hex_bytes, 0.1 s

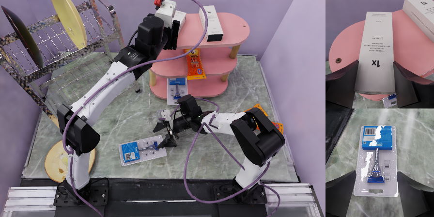R -10 876 390, -90 35 -25, -26 1 97, 70. L 26 563 663, 34 16 93, 94 1 -34, 55. Camera 958, 1 85 52, 100 -1 0

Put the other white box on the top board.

800800800800800800328800800800800800800D38
